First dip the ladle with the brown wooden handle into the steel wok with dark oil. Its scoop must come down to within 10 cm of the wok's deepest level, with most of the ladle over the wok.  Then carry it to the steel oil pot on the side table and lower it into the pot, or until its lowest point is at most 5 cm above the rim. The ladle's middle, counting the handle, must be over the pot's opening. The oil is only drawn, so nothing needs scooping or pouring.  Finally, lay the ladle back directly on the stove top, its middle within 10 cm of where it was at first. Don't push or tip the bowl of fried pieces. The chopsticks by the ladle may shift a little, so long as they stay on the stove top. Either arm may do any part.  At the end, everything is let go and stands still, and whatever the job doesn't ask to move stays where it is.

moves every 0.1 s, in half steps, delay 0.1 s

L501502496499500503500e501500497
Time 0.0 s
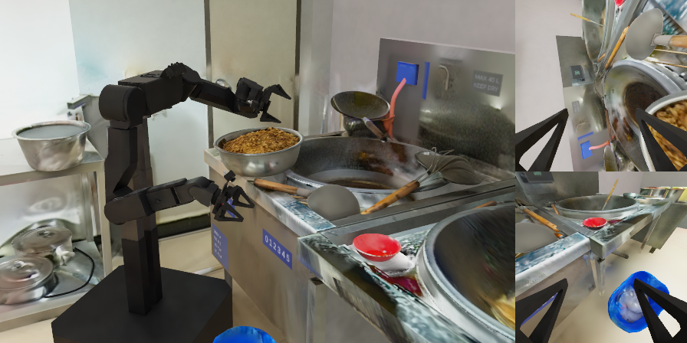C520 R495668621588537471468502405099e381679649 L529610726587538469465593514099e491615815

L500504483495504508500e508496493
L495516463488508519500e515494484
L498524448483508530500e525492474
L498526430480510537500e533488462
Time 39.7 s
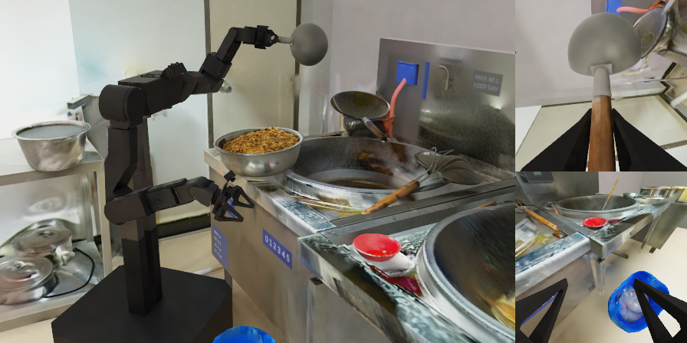C520 R495668621588537471468502405099e381679649 L524557859573516567488599489029e438599848

L528486426497524497490
L531488421495524498490
L529484423497522499490
L517476447501514496490
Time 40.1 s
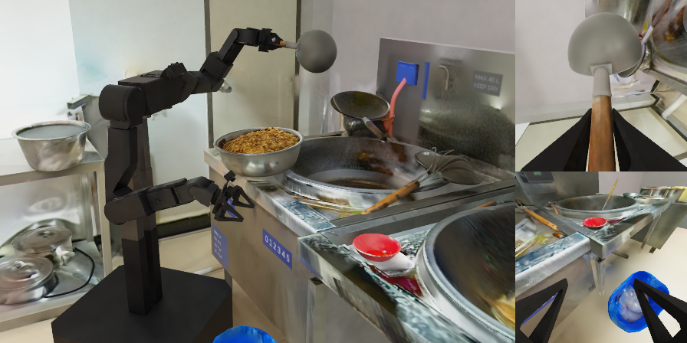C520 R495668621588537471468502405099e381679649 L531561848581523553483597484029e439597848

L511474455500512494490
L511478454498512494490
L510480452499512496490
L508474457501510496490
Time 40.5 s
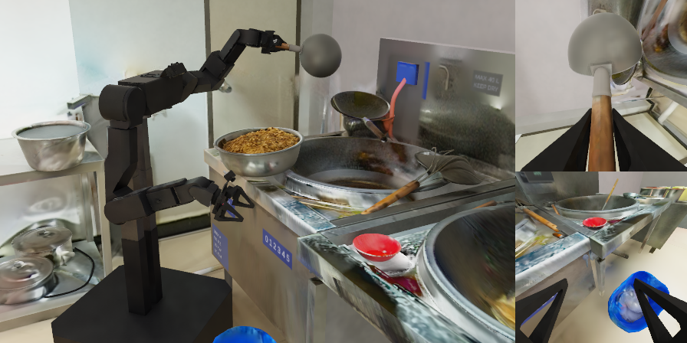C520 R495668621588537471468502405099e381679649 L534564842584527547479596481029e440595848

L505470462502510493490
L504470464502508493490
L505472466500508494490
L505470466502508493490
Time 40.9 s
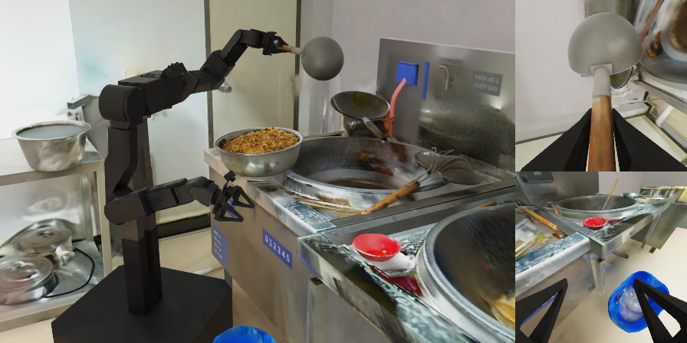C520 R495668621588537471468502405099e381679649 L536565838585529544477595480029e441594848

L504468469502508493490
L504470469500508494490
L500468472502506493490
L499466479504504492490
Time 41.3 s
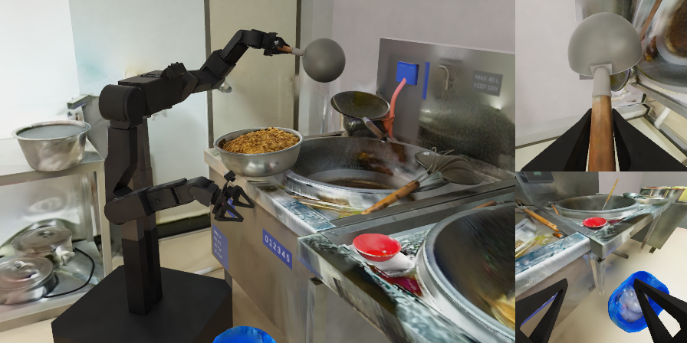C520 R495668621588537471468502405099e381679649 L537566836586531541476595479029e441593848

L498464482503504490490
L498466482503504490490
L498466482504504492490
L496466482504504492490
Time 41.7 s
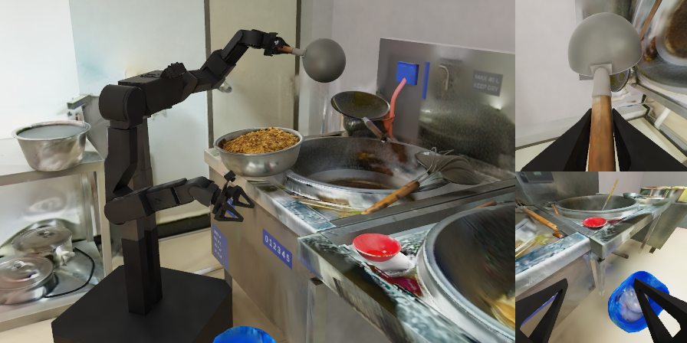C520 R495668621588537471468502405099e381679649 L537566835586531541476595480029e441593848

L497472486502504493490
L495482493
L496484499
L496486501
